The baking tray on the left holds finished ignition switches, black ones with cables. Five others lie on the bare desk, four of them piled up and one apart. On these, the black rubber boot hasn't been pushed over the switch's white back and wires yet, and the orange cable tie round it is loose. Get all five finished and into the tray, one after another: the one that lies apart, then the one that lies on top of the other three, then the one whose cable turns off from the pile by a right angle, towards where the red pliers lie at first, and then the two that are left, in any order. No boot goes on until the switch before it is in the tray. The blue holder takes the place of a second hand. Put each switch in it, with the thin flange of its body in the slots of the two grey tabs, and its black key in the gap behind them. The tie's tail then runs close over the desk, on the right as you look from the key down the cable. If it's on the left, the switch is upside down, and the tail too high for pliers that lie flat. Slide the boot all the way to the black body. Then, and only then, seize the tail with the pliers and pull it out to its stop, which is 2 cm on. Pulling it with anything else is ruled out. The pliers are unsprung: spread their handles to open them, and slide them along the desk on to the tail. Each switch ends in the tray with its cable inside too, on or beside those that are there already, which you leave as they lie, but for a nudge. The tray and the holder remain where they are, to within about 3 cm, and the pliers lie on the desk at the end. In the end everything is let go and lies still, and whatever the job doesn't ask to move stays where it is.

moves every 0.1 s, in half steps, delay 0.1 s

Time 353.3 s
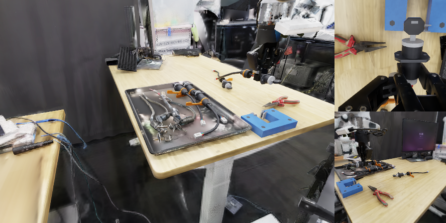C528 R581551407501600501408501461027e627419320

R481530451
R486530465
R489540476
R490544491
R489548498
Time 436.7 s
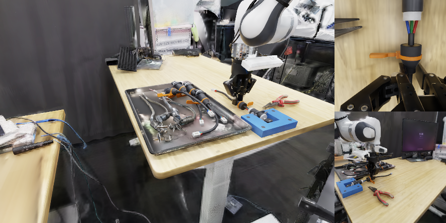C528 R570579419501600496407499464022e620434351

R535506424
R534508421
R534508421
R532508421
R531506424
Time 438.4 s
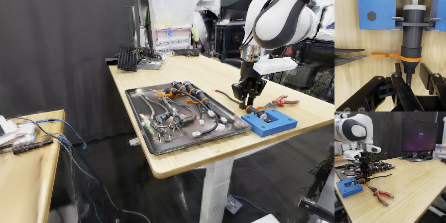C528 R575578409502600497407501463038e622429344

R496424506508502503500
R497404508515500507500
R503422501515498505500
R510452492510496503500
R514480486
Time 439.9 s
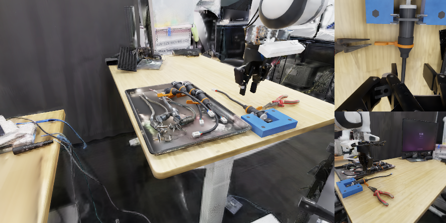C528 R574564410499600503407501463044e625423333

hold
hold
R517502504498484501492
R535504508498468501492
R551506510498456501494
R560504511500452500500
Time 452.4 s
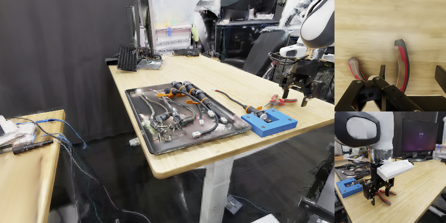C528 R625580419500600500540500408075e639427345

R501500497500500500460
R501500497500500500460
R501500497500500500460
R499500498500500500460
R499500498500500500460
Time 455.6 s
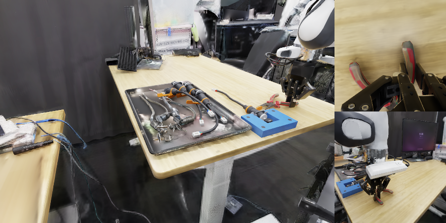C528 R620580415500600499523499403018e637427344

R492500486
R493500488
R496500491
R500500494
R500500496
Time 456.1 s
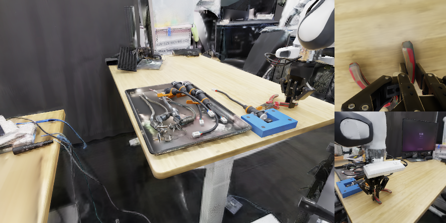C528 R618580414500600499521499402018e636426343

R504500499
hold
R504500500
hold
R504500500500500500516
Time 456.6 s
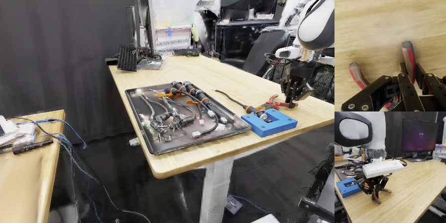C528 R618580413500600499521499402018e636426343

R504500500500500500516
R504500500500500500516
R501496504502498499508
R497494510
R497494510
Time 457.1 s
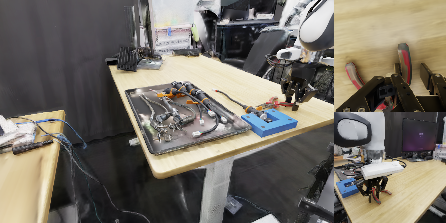C528 R619581412500600499521499402034e636426343

R497494510
R498494507
R500496506
R500498504
hold
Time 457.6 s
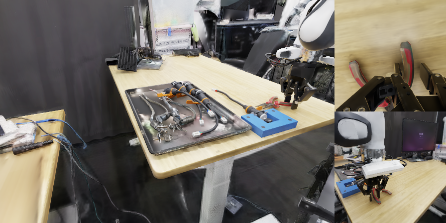C528 R618580413500600500521500402034e636426342

R499472503
R499444503
R486440508
R475446507
R469466508496490501540
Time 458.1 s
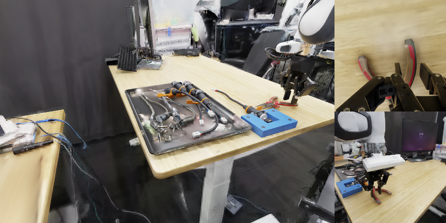C528 R617574415501600502522502402034e635424339

R464484507494482502540
R465494509493474503540
R465500509492468501540
R466506511492466501533
R466516513492466501524
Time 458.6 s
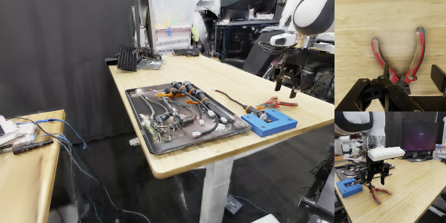C528 R612570418501600503535502406069e634423337

R476530509492476501515
R487542505492486501506
R493540503494492500500
R494540502494496502500
R496538506
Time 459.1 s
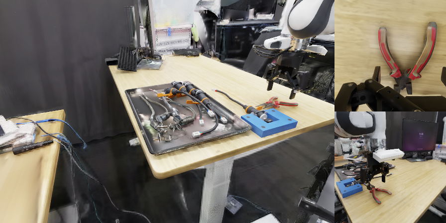C528 R609573418501600501546500411089e634425340

R497536508
R498530507
R498530507
R497530508
R497532508
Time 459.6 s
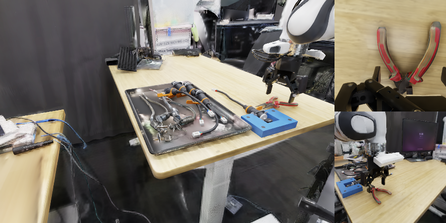C528 R609576418501600500547500412089e634427343

R497534508
R497530508
R497524508
R496518506
R496516506
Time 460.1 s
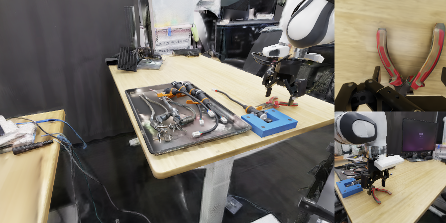C528 R609579418500600500548500412089e635428346

R496514506
R496514506
R497510503
R499506503
hold
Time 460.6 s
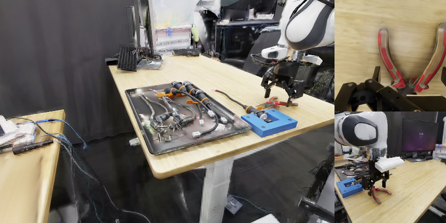C528 R608581419500600499547500412089e635429347

hold
hold
hold
hold
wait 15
R500500496500500500460
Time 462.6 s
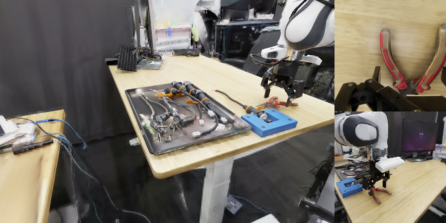C528 R608581419500600500546500411089e635429348

R500500496500500500460
R499500498500500500460
R499500498500500500460
R500500500500500500460
R499502498500500500460
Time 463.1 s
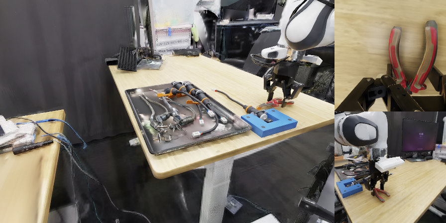C528 R608581419500600500546500411056e635429348

R499502498500500500460
R499502498500500500460
R499502498500500500460
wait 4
R508502503
R517502506
R528502511
R537502514
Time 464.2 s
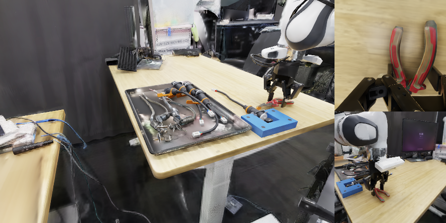C528 R609581419500600500546500411054e635429347

R542502516
R546502519
R551502521
R555502522
R554502524
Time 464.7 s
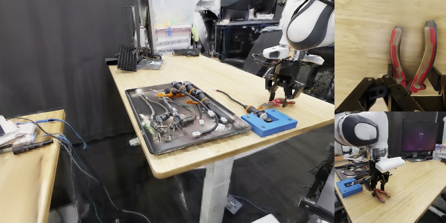C528 R611581420500600500545500411054e635429347

R552502523
R547502523
R540502521
R535502519
R531502518
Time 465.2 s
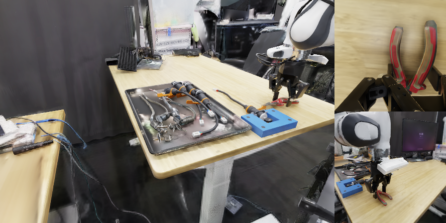C528 R614581420500600500545500410054e636429348

R531502518
R531502518
R531502518
R531502518
R531502518
R533502519
R538502522
R538502522
R538502522
R538502522
R538502522
R538502522
R538502522
R538502522
R538502522
R533502519
R530500516
R527500513
R521500511
R519500510
R514500508
R514500508
R514500508
R514500508498496501524
R514500508498496501524
R514500508498496501524
R511500506498498501516
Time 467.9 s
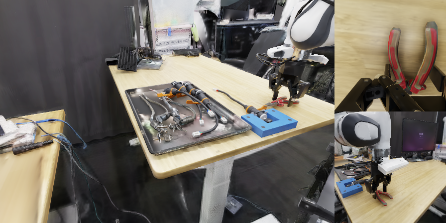C528 R615581421500600500546500411066e637429348

R502500506500500500507
R495500504
R493500503
R493500503
R493500503
R492500501
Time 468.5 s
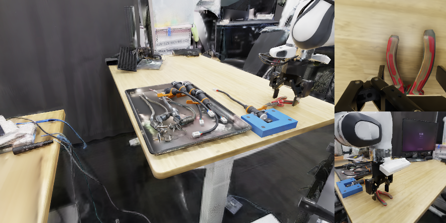C528 R617580421500600500546500411077e637429348

R494500500
R496502500
R495486498
R494470496
R492454497
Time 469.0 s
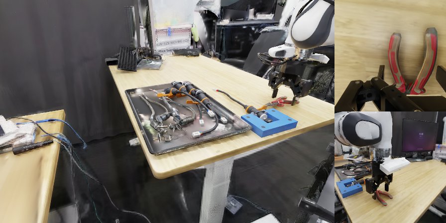C528 R616580421500600500547500412077e637429347

R493440494
R496432491
R500428489
R493446481499482503474
R481464473497466503474
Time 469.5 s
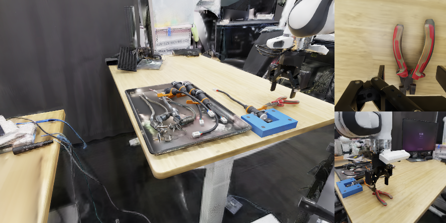C528 R613572422500600500547499412076e636426342

R472480466496454506478
R467490463494450507488
R466492462494446507500
R467492463494446507500
R467490465494446507500
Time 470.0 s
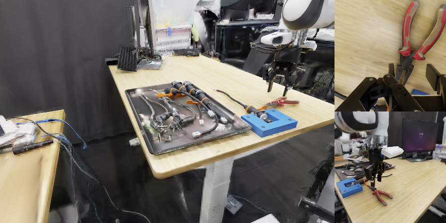C528 R605569418498600496570498429052e634424339

R468490467494446507500
R467490470494446507500
R466488472494446507500
R464488473494446507500
R465490475493446505500
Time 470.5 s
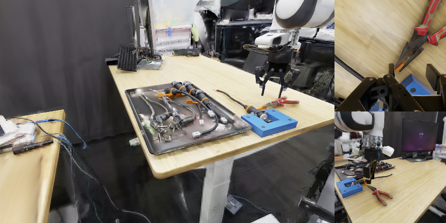C528 R596569412498600490591498458052e633424339

R463492476493444505500
R463492476493444503500
R462494478493444503500
R460498479492444501500
R459500482492444501500
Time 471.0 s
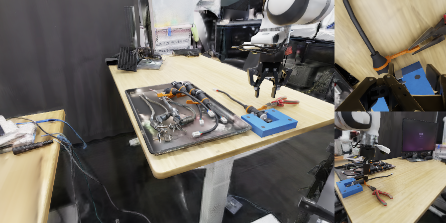C528 R588567407500599486600498491052e631424338

R458502480492442501500
R457502482490442502500
R457502482490442502500
R469516486492456501500
R479528491494470502500e520522546
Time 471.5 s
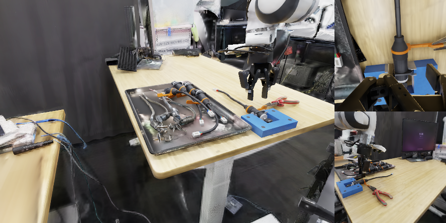C528 R580567402506598482597499526052e630426341

R493538494496482501500e528526551
R501544497496490501500
R504542500
R501538502
R496532501e530522538
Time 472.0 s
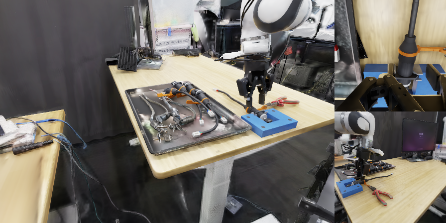C528 R579573400510597480593498537052e632429347

R495522504502504506500e533518530
R493520505502504506500
R495520504502504506500
R493522505502504506500
R492524501504502505500e530520527
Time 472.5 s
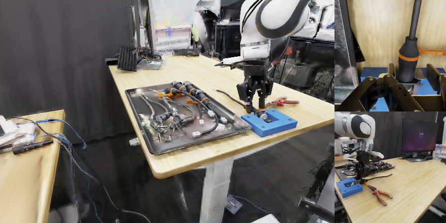C528 R579576399510597479593498537052e635432352

R493518503504502505500e528516523
R493514503502504506500
R493510503502504506500
R493506505502504506500
R493504505502502506500
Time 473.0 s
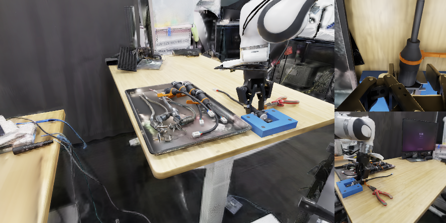C528 R579578399510597479593498537052e637434354

R493502505502502506500
R497504503
R498504501
R499504498
R500502496
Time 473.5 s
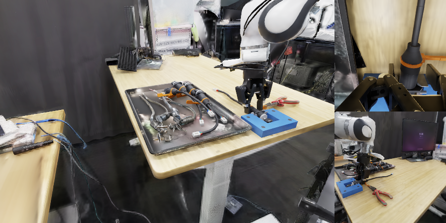C528 R579579400508598480593500536052e638434355

R500500496
R502500495
R503500497
R503500497
R504498499
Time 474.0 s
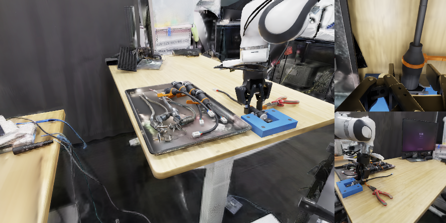C528 R578579400507598480593500536052e639434355

R504498500
R503498501
R503498501
hold
hold
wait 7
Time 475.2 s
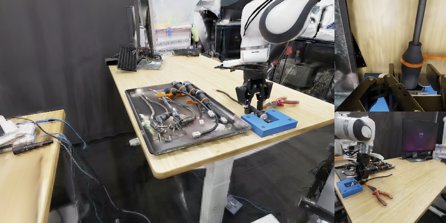C528 R579579400508598480593500536052e639434355

hold
R500500500500500500460
R500500500500500500460
R500500500500500500460
R500500500500500500461
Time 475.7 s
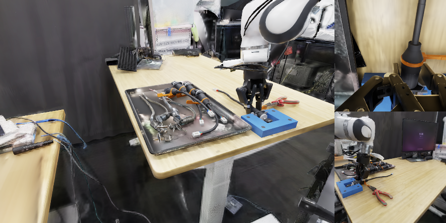C528 R579579400508598480593500536034e639434355

R500500500500500500471
R500500500500500500471
R500500500500500500471
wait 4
R500476500
R499452498
R499412498
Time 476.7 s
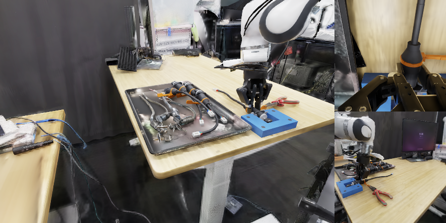C528 R578578400508598480593500536029e639433354

R502376499e507444412
R498352507e500442399
R497342510499498498490
R496382512499514496490
R493420515497530497490e500482461
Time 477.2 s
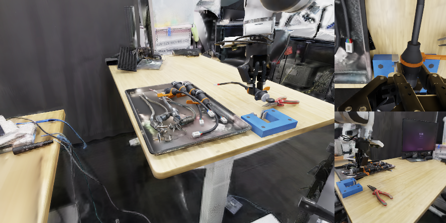C528 R577558401506598482595500533029e639426341

R489452515496542500490e513498495
R480470516494552502490
R474476521493556505490
R466478524492556507490
R461482526493558509490
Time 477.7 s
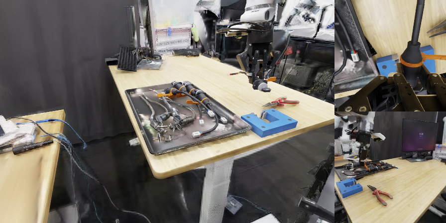C528 R576551403505598483600496506029e637423336

R456484530493558509490
R452488531495558508490
R448488533495558508490
R448490533495558508490
R449490535495558508490
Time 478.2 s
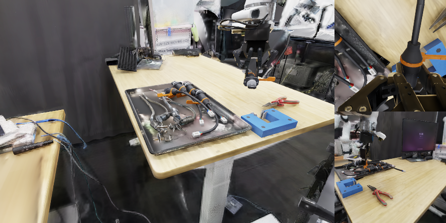C528 R573551407498598483595497470029e638424338

R449490535495558508490
R451490534495558510490
R451490534495558510490
R453492535497558508490
R453492535497558508490
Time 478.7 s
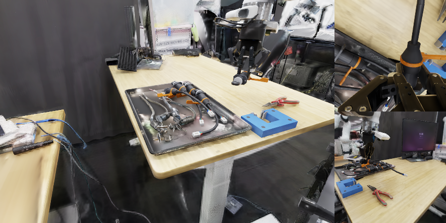C528 R568550412490599486578499438029e637425340

R453492535497558508490
R453492533495558508490
R453492535494558507490
R453494535494558507490
R451494534495558508490
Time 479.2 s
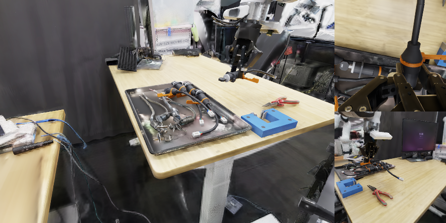C528 R563550417485599492550501414029e636425341

R446496531497558508490
R443496530497556508490
R442496528496556506490
R443496530496556506490
R444498532496558506490
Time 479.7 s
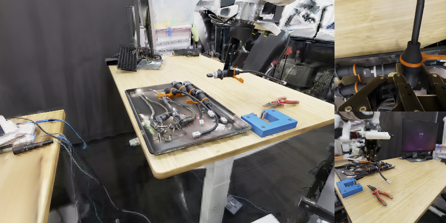C528 R556549421482598499516502401029e633426342

R446500531495558504490
R446502533495556504490
R448504533497556503490
R448506533497556503490
R448508533496556501490
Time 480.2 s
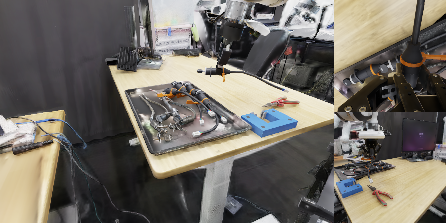C528 R548548424481598506479502402029e629427343

R448508533496556501490
R449508535496556501490
R449510535496556501490
R449512535496558501490
R451512534496558501490
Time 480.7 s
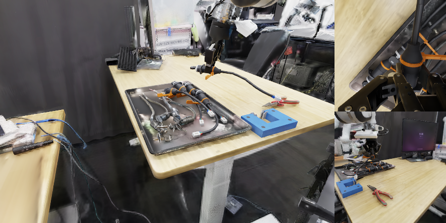C528 R540548428483598513446502416029e624429345

R451514534496556501490
R453516533496556501490
R455520534496556500490
R461524532495558498490
R464528529495558498490e448534526
